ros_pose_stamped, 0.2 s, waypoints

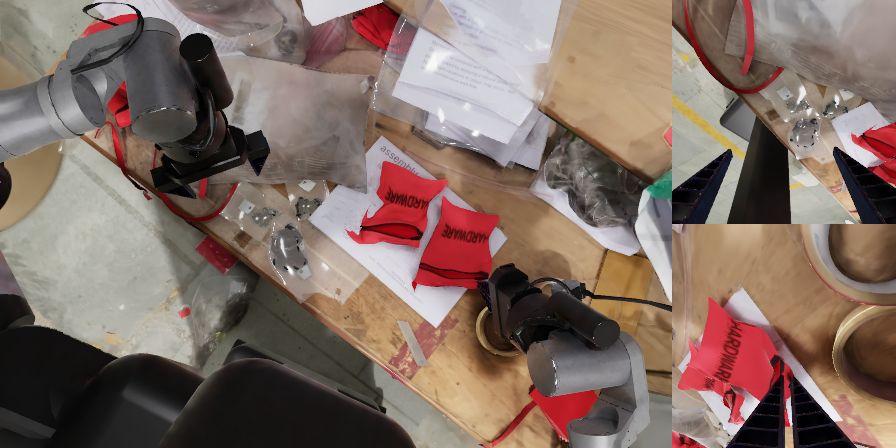R 336 -222 49, 31 28 -91, -73 -55 -41, 8. L 303 231 164, -10 -10 -99, 71 -70 0, 102. Camera 198 -7 984, 14 6 -99, 41 -91 0
right_pose: {position: {x: 0.3364, y: -0.2221, z: 0.0489}, orientation: {x: -0.876, y: 0.434, z: -0.078, w: 0.197}}
right_gripper: {position: 0.0080}
left_pose: {position: {x: 0.3027, y: 0.2315, z: 0.1639}, orientation: {x: 0.921, y: 0.384, z: -0.065, w: 0.027}}
left_gripper: {position: 0.1022}

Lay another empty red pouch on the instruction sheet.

right_pose: {position: {x: 0.3386, y: -0.2156, z: 0.0412}, orientation: {x: -0.875, y: 0.435, z: -0.076, w: 0.197}}
right_gripper: {position: 0.0000}
left_pose: {position: {x: 0.3024, y: 0.2314, z: 0.1636}, orientation: {x: 0.921, y: 0.384, z: -0.067, w: 0.029}}
left_gripper: {position: 0.1031}
